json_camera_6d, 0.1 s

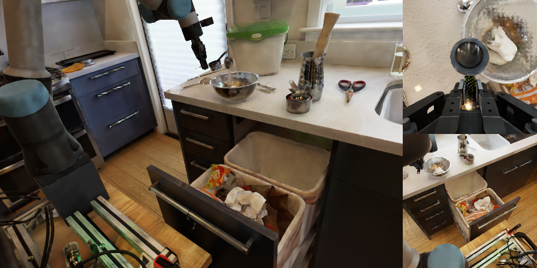R 11 -285 957, 34 84 43, 26 35 -90, 16. Camera 382, -13 -85 -51
{"arm": {"position": [0.011, -0.285, 0.957], "rotation": [0.902, -0.421, 0.100, 0.263, 0.349, -0.899], "gripper": 0.016}}

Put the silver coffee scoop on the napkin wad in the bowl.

{"arm": {"position": [0.037, -0.265, 0.924], "rotation": [0.867, -0.421, 0.267, 0.420, 0.328, -0.846], "gripper": 0.000}}
